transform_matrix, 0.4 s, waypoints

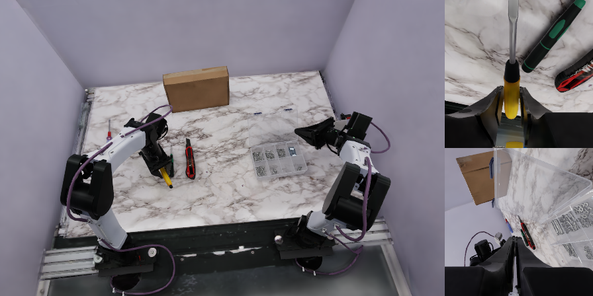R 347 -340 159, 74 48 -47, -41 -23 -88, 0. L 276 176 60, 0 0 -100, 49 -87 0, 19. Camera -129 -25 949, 48 -3 -88, -9 -100 -2
right matrix: 0.527 -0.410 0.745 0.347 -0.850 -0.227 0.476 -0.340 -0.026 -0.883 -0.468 0.159; gripper: 0.000
left matrix: 0.873 0.487 -0.003 0.276 0.487 -0.873 -0.001 0.176 -0.003 0.000 -1.000 0.060; gripper: 0.019

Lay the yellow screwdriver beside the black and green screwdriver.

right matrix: 0.528 -0.408 0.745 0.347 -0.849 -0.228 0.476 -0.339 -0.025 -0.884 -0.467 0.160
left matrix: 0.992 0.124 -0.013 0.326 0.124 -0.992 0.003 0.225 -0.013 -0.004 -1.000 0.058; gripper: 0.006
